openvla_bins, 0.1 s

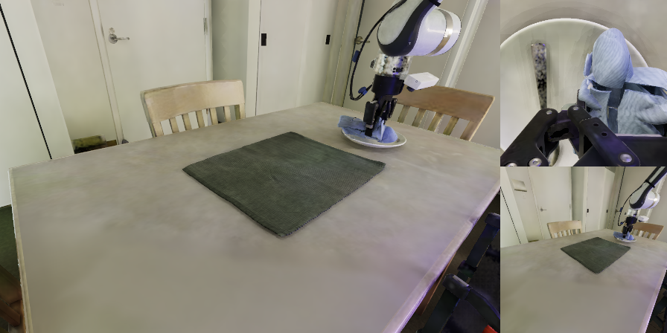R 377 -106 817, -5 89 45, -76 26 -59, 62. Camera 322, 4 -88 -47

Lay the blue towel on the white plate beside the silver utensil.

128 128 128 128 128 128 65
